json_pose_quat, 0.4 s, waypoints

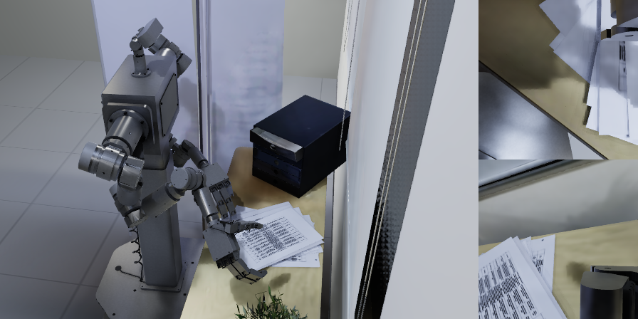R 418 -363 217, 81 50 -31, 0 53 85, 124, tips -60 -28 152, -103 -169 146, -78 -189 142, -6 -90 64. L 231 12 62, -11 -5 -99, 88 -47 -7, 129, tips -62 47 147, -94 191 126, -73 218 120, -11 105 33. Camera 491 -1561 1374, -8 82 -56, 99 10 0
{"right": {"position": [0.418, -0.363, 0.217], "rotation": [0.396, 0.220, 0.779, 0.433], "gripper": 0.124, "thumb": [-0.060, -0.028, 0.152], "index": [-0.103, -0.169, 0.146], "middle": [-0.078, -0.189, 0.142], "ring": [-0.006, -0.090, 0.064]}, "left": {"position": [0.231, 0.012, 0.062], "rotation": [0.008, -0.856, -0.513, 0.059], "gripper": 0.129, "thumb": [-0.062, 0.047, 0.147], "index": [-0.094, 0.191, 0.126], "middle": [-0.073, 0.218, 0.120], "ring": [-0.011, 0.105, 0.033]}}

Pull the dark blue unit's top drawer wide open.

{"right": {"position": [0.473, -0.269, 0.251], "rotation": [0.352, 0.050, 0.813, 0.462], "index": [-0.103, -0.170, 0.146], "middle": [-0.078, -0.190, 0.142]}, "left": {"rotation": [0.008, -0.856, -0.513, 0.060], "index": [-0.095, 0.192, 0.126], "middle": [-0.074, 0.219, 0.119], "ring": [-0.011, 0.105, 0.032]}}
